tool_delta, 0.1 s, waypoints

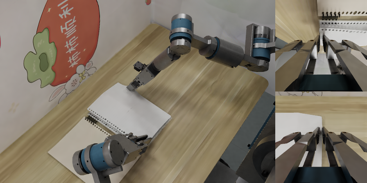R -24 902 721, -40 87 30, 60 0 80, 8. L 29 904 492, 43 71 55, -79 0 61, 8. Camera 953, 0 79 61, 100 0 0

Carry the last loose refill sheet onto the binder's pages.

R499500502499501500492 L503500502500500500492
